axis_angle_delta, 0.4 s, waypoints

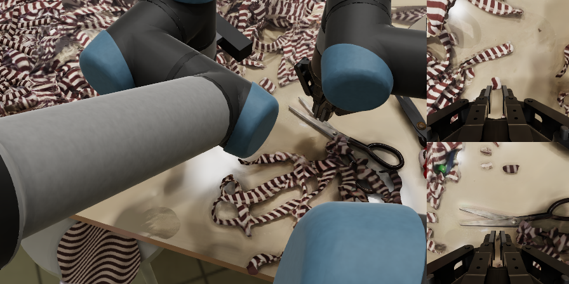R 691 -22 62, 0 0 -100, -41 -91 0, 6. L 616 177 60, 0 0 -100, -52 -86 0, 13. Camera 163 -2 768, 50 16 -85, 31 -95 0

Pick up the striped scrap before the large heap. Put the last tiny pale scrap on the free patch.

right position: 3.8 -1.2 -0.5; rotation: 0.00 0.01 -1.00 31.1; gripper: 0.0
left position: 0.0 0.0 0.0; gripper: 0.8
